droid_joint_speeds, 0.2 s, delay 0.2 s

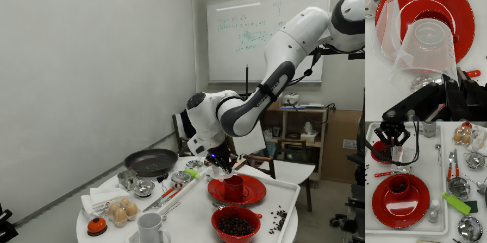R joints -24 41 31 -101 -53 115 -53, 605 -59 177, -14 -44 -89, -99 5 14, 7. Camera 312 746 607, 50 -83 -26, -86 -50 -5

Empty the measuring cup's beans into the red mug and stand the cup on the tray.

[-0.21, -0.02, 0.20, -0.09, 0.34, 0.35, -0.12, 1.00]
